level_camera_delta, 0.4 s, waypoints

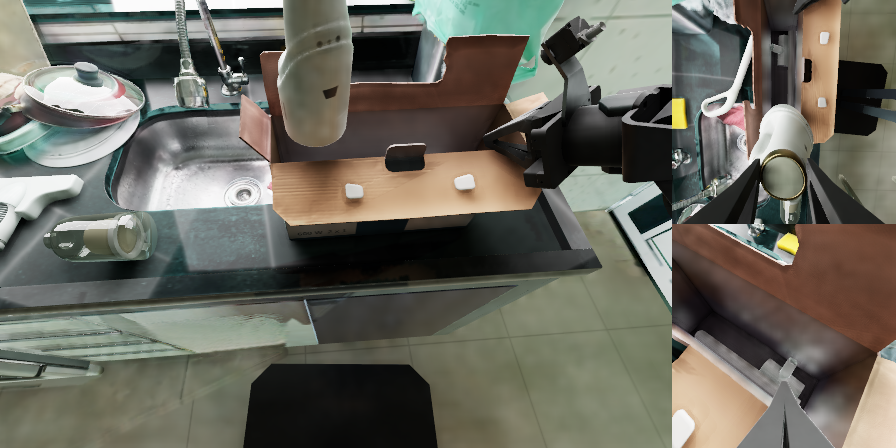R 200 274 276, -48 65 59, 77 -2 64, 0. L -17 65 281, 27 96 5, 10 2 -100, 34. Base. Camera 491, 1 87 49, 100 -1 0

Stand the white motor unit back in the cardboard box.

R502505499498501499500 L501503503502500498466 B500500500
